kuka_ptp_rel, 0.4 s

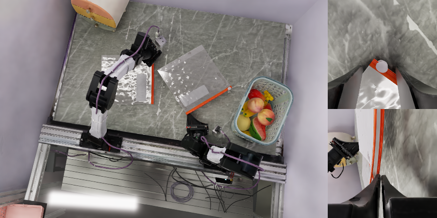R joints 75 84 5 40 63 115, 197 -103 46, 95 10 -29, -26 -23 -94, 4. L joints -16 122 83 -14 14 21, 478 136 19, 49 -40 -77, -65 -76 -2, 51. Camera -52 -11 1371, 19 3 -98, 17 -99 0

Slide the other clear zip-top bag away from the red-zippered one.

R: GRIP(0.0)
L: PTP_REL {A1 3.37, A2 -7.92, A3 -11.95, A4 3.15, A5 1.61, A6 2.87}
L: GRIP(51.9)
